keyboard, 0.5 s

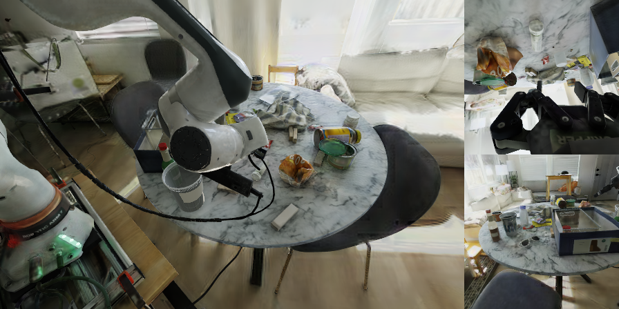R 30 412 492, 31 61 73, -86 -16 49, 60. Camera 576, -4 68 74, 100 6 0

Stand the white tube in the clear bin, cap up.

> d4 f34 s4 i1
